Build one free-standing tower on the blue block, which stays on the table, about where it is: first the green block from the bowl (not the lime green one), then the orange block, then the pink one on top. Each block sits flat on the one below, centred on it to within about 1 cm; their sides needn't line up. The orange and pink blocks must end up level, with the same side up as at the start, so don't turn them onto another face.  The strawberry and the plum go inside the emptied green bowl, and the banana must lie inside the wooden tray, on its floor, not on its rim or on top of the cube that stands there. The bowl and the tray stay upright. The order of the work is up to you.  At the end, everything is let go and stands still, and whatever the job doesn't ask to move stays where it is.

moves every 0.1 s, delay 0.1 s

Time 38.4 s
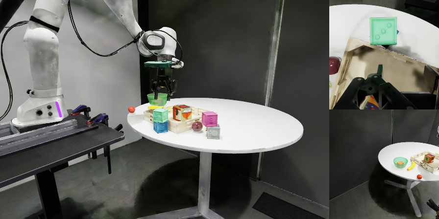C515 R497558500490598481414502551072e409422499

R489495538502503501513
R489496543503503501511
R491496536502503501500
R491497537502503501500
R491499539502503500500
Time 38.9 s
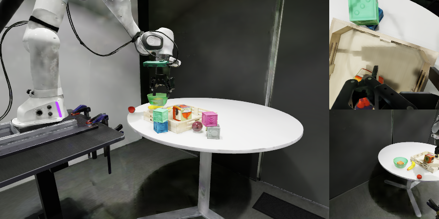C515 R495558514492598484416502554085e407422502

R491501543502503500500
R493502535
R494504537501502500500
R495506539501503500500
R496507544502503499500
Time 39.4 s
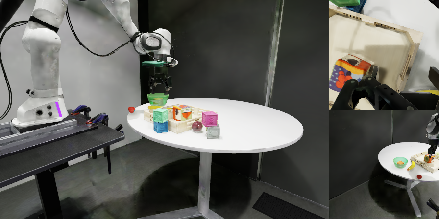C515 R493558529493599488417501556085e406423506

R497506536
R498507538501502499500
R498507539502503498500
R498507544502503498500
R498506536502503498500
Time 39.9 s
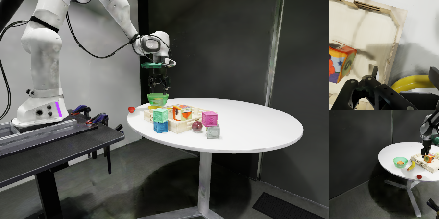C515 R491560544494599491419500559085e407425510

R498507538502503499500
R498507540502503498500
R498507545502503498500
R498507537
R498507539501502499500
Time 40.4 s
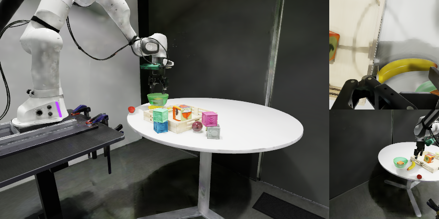C515 R490562559496600495422500562085e407428515

R499507541501502498500
R499506545502502498500
R499505537
R498505539501502499500
R499505541501502499500
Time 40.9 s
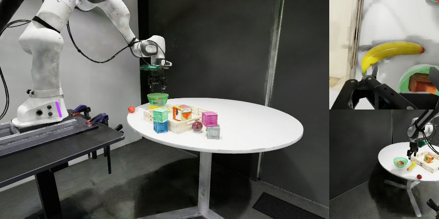C515 R488564574497600498423500564085e407432520

R499504544501502499500
R498504538
R498502534500501499500
R497501529
R497499525
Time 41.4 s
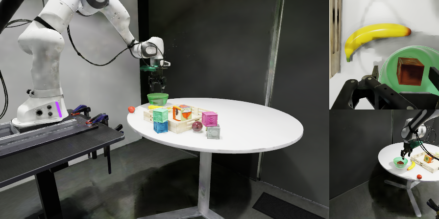C515 R488565588500600500425500566085e407437525

R497498521
R497498517499501501500
R497499513
R497500511
R496500510
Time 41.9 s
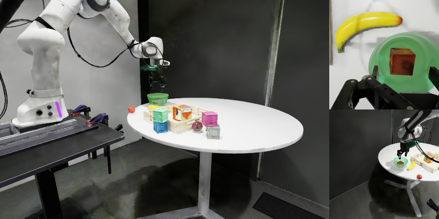C515 R488564596501600502426500567085e407440528

R496500510
R495499510
R496499507
R496500504
R496500502
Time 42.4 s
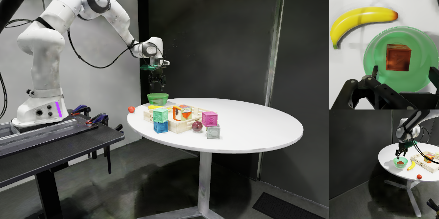C515 R488564599501600502426500567085e407441529

R496500500
R496500500
R495500499
R497500500
hold
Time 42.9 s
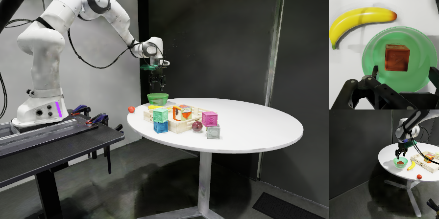C515 R487564600500600501426499567085e407442530

hold
hold
R501500498
hold
hold
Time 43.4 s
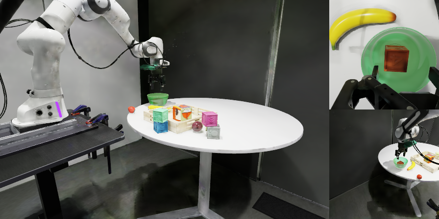C515 R487564600500600500426500567085e407442530

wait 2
R502504500
R505508500500501500500
R506521500500503500500
R506529501500504499500
R506531502500504499500
R507530503
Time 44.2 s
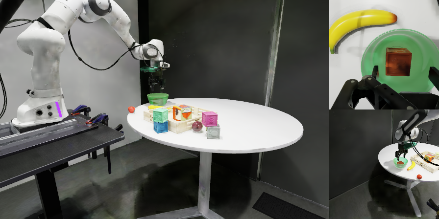C515 R487568599499600499427500569085e408444532

R507525504
R507521505
R506517505
R506512505503500498500
R505510505503500499500
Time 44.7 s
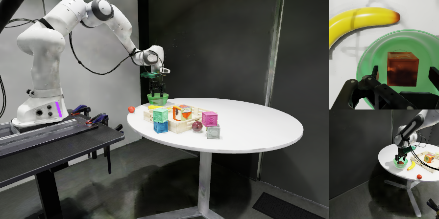C515 R487577598499600498428501570085e410450534

R504509504
R504510504
R504511504
R504510505
R504508505
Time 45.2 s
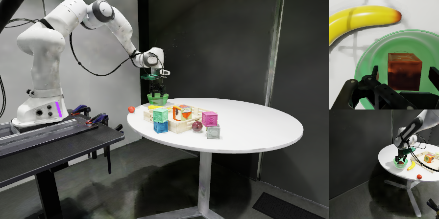C515 R487580598499600498429501570085e410451535

R504505505
R504503505503499499500
R503501505503499499500
R503501504
R502501502
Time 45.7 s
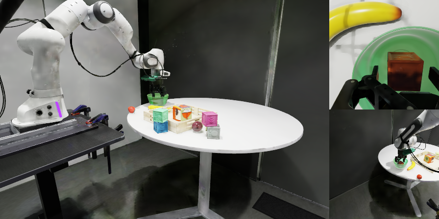C515 R488582599500600499429501570085e411452535

hold
hold
hold
hold
hold
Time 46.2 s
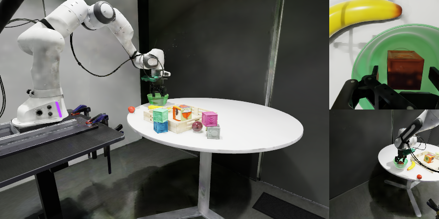C515 R489582600500600501428500570085e412452535

hold
hold
R500500499499500500460
R500500499499500500460
R500500499499500500460
R500500499500501500460
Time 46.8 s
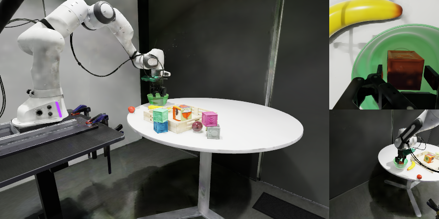C515 R489582600500600500428500569067e412453535

R500500499500501500460
R499500499500501500460
R499501498499501500460
R499501498499501500460
R499500498499501500460
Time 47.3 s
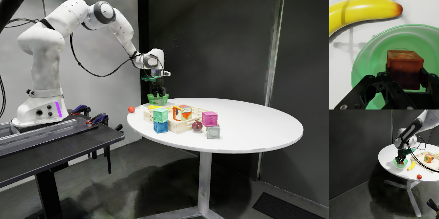C515 R489582600500600500428500569048e412453535

R499500498
R499500498
R499500498
R499500498
R499492498
R499484498
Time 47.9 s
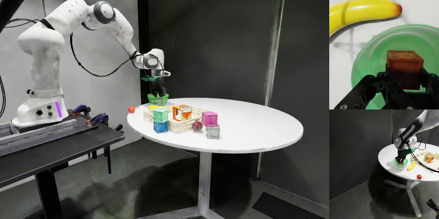C515 R489582600501600500428500570048e412452535

R499470499
R498456500
R498445501
R497439500
R496444496
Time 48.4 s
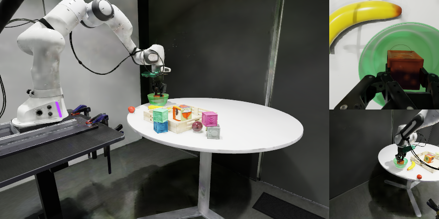C515 R490573600501600499429502570048e410449533

R495452491
R494462484
R493468478501501501490
R493472468
R494472459
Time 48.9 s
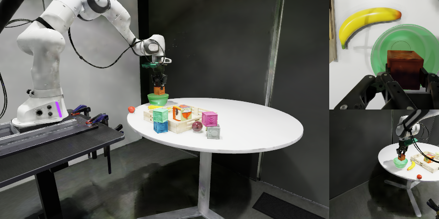C515 R491559597501600499429502571048e407440529

R494473459501500501490
R494475456502500501490
R494478454
R494480451503499501490
R495484462503499500490
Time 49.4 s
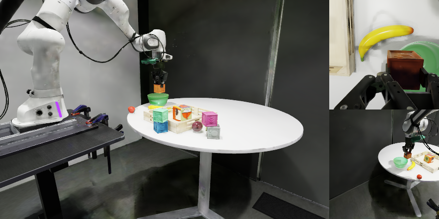C515 R491553582500600497432502574048e405432522

R495485462503499499490
R496487461504499499490
R496487456504499499490
R496488464504498499490
R497488462504498499490
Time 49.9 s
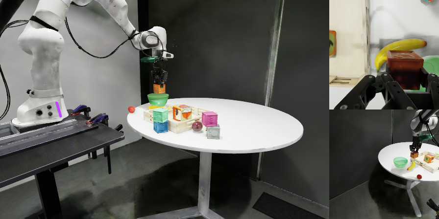C515 R492551566499600497435502576048e403426515

R497488461503498499490
R497489457503499498490
R497489465503499498490
R497490464504499498490
R498490462504499498490
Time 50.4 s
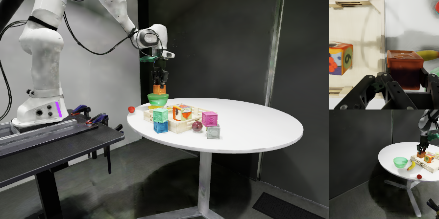C515 R492550551499600497437502578048e402422509

R499490457504499498490
R499490465503498498490
R499490464503498498490
R498490464504499498490
R499491459504499498490
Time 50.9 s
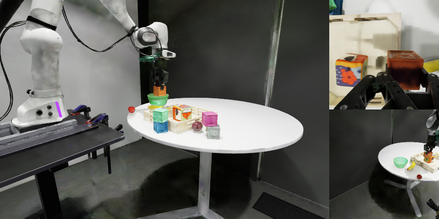C515 R493550536498600497439501579048e401419503

R499491467504499498490
R500491465503499498490
R500491464503499498490
R500491459503499497490
R500491467503498497490
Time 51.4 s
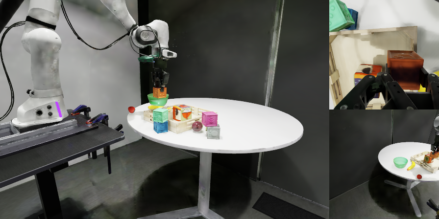C515 R493550521498600497442501581048e400417497

R500491465503498497490
R500491464504498497490
R501491459504498497490
R501491467503498497490
R501490466503498497490
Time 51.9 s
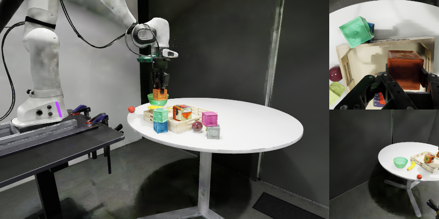C515 R494550505498600498444501583048e400415492

R502489466503498497490
R502489463503498497490
R502490468503498497490
R502489471503498497490
R501489476503498497490
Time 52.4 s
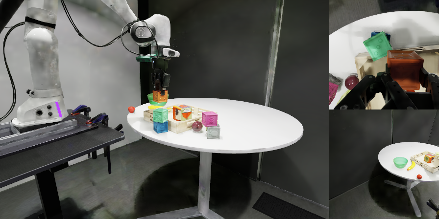C515 R495549491498600498445500584048e399414488

R501489480503497497490
R501489483502497497490
R501490486502497498490
R501490489502497498490
R500491491503497498490
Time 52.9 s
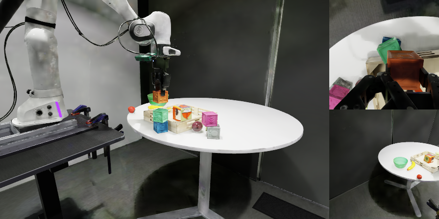C515 R495548483498600498446500584048e399414486

R500490492503497498490
R500490492503497498490
R500490493503497498490
R500490495503497498490
R499491498503497498490
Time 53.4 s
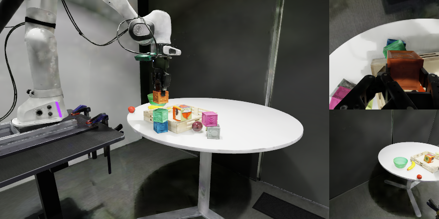C515 R496547479499600498447501585048e399414485

R499491501502497498490
R499492502502497498490
R499492502502497498490
R499492503503497498490
R499492502502497498490
R499494502502498499490
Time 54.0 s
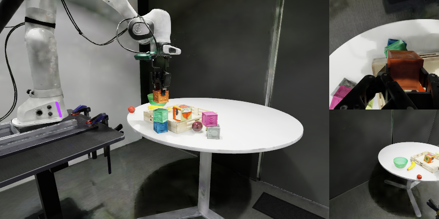C515 R496546478499600499445500584048e398413484

R500497501
hold
R500502501
R501503501
R501502501
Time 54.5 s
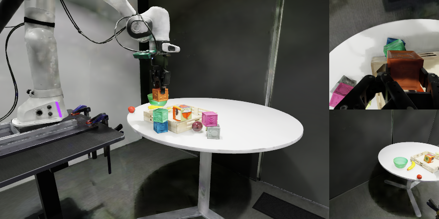C515 R495544479500600501444499583048e396412482

R502502500
R502502499
R502502499
R502502499
R502502500
R502501500
R502501500
R503500500
R503499501
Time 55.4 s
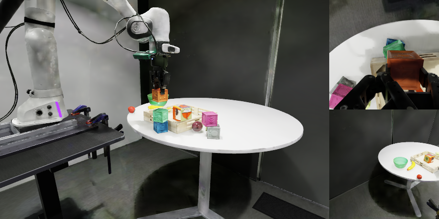C515 R495545478500600501444499583048e397412483

R503499501
R502499501
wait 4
R499509500499500501490
R499516500498500502490
R498521500497500502490
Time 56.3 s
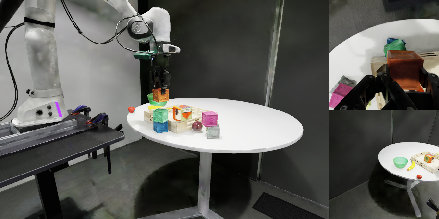C515 R495545479500600500444499583048e398413483

R500519499497500502490
R501516499
R502513499
R503511499
R502510499
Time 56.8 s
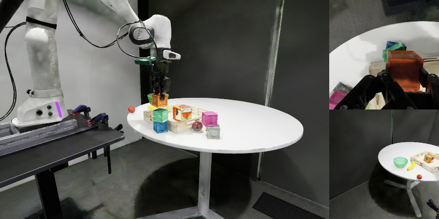C515 R495552479497600498445500583048e402415486

R502510499
R501510498
R501508498
R501505498
R501502498
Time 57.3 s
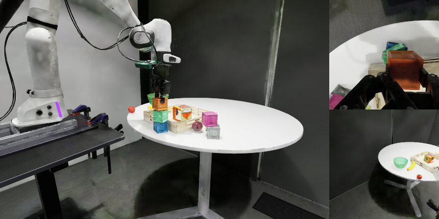C515 R495555479497600497445500584048e404416488

R501500498
R501500498
R501500499
hold
hold
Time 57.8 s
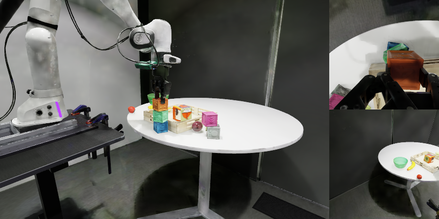C515 R495556478497600498445501583048e405417488

hold
hold
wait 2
R500499500500500500524
R500499500500500500524
R500499500500500500524
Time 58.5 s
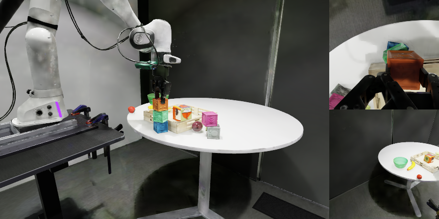C515 R495556479497600498444500583051e405417488

R500499500500500500518
R499499500500500500508
hold
R499490500
R499481500
R501475499
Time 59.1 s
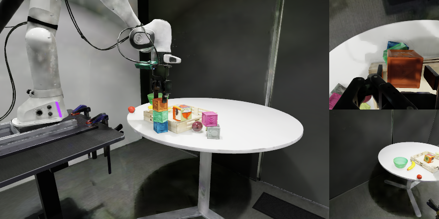C515 R496555479498600498444501583072e404416488

R500471498499501500500
R502474497499503501500
R503478496499504502500
R508484495499505502500
R512488493498505502500
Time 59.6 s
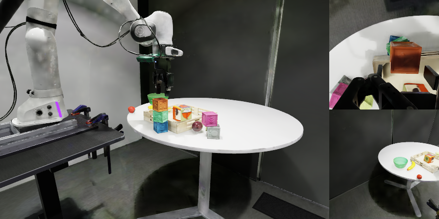C515 R499548479500600499445501583072e402415485

R523494490498507502500
R533499488499509502500
R535504487499510503500
R540510487499511503506
R543514488499512503506
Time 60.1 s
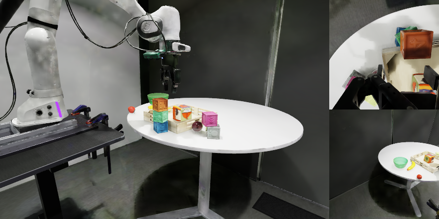C515 R508544476501600500451501587072e406417487

R546516489499512503505
R548517488499513503508
R549518488499514503508
R548518489499514502507
R549518489499513502500
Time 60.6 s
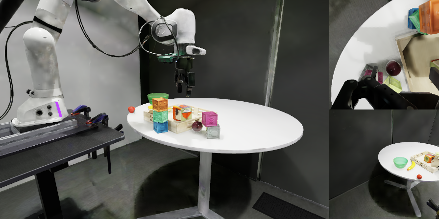C515 R524548471501600501464500593086e419427490

R548518490500513502500
R546517490500512503500
R536514493500509503500
R531512494499508503500
R527510496499507502500
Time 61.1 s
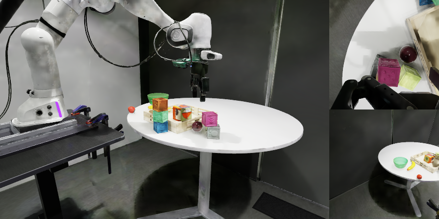C515 R539552467502600501475500597086e430438490

R524507497500506502500
R521506498500505502500
R517506498500505502500
R514505498500504502500
R512505499500504503500
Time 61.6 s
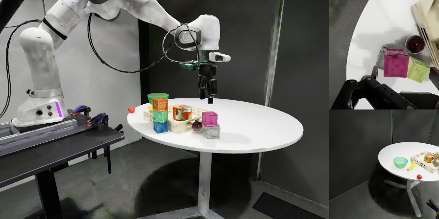C515 R547554465502600501479500598086e436445488

R510505499500504503500
R510505499500504502500
R509505500500504502500
R506505501500504502500
R503504501500503503500
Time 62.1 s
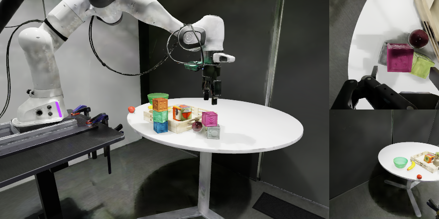C515 R551555464502600501481500598086e438449487

R501503502500503503500
R500503502500503503500
R499503502500503502500
R498503502500503502500
R499503501
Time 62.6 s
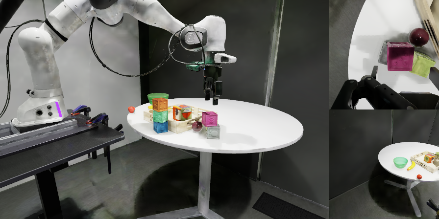C515 R552555464501600501482499598086e439451487

R499502501
hold
hold
hold
hold
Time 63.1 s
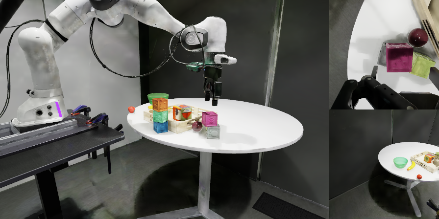C515 R551556465500600501484499599086e440452487

hold
R499509499
R499518500499498500500
R499530500
R500538499
R502537498499498498500
R503533498499498497500
R504524498500498497500
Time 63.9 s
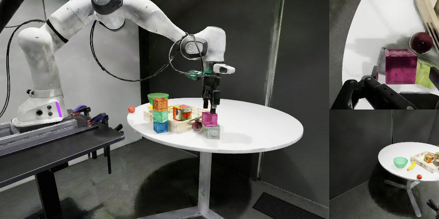C515 R550566465498600501483499599086e441456487

R504517499500498497500
R504511499501498497500
R505507499501498497500
R505506500501498497500
R505506499500498497500
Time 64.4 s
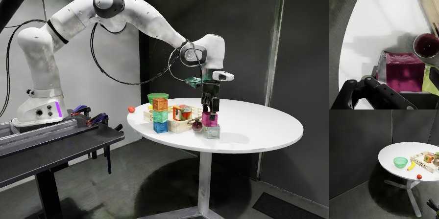C515 R550572465498600500484499599086e443459487

R505505500500498497460
R505504500500497497460
R504503500500498498460
R504502500500498498460
R504501499500498498460
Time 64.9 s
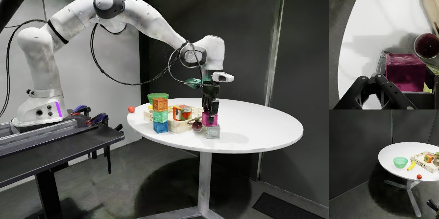C515 R550573465499600500484500599058e443459487

R504501499500498498460
R504502499500498498460
R503502499500498498460
R503502499500499498460
R502502499
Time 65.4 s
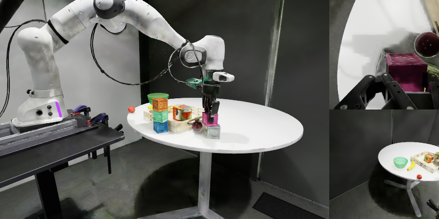C515 R551573465500600501482499598048e443459487

R500502499
R500502499
hold
R499494500
R499487500
